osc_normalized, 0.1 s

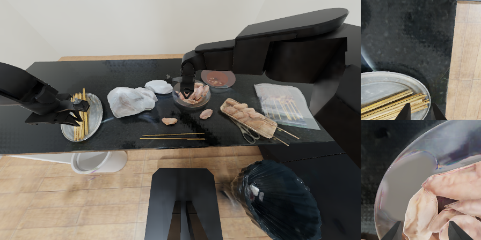R 616 -9 66, -7 0 -100, 99 -8 -7, 39. L 391 396 161, -2 0 -100, -100 -4 2, 17. Base. Camera 218 25 478, 50 0 -87, 0 -100 0

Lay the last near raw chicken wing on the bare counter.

[0.000, 0.002, -0.004, 0.000, 0.000, 0.000, 0.21, 0.000, 0.000, 0.000, 0.000, 0.000, 0.000, 0.63, 0.000, 0.000, 0.000]
